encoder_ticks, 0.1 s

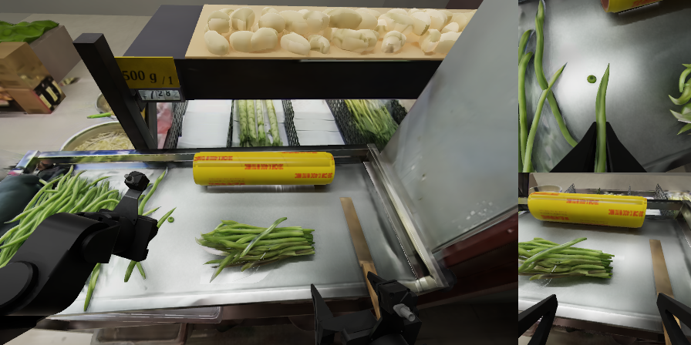R joints -4 21 -17 -113 -31 15 61, 438 -329 128, 87 14 -48, 16 -99 0, 99. L joints 60 -16 -71 82 57 44 -68, 560 23 86, 44 -16 -88, -30 -95 2, 9. Camera 367 -176 523, 61 -5 -79, -4 -100 3
1998,2285,1853,767,1692,2216,2744,99,2735,1871,1238,2985,2697,2544,1273,9

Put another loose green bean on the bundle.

1998,2285,1853,767,1692,2216,2744,100,2743,1919,1246,2947,2716,2519,1279,4
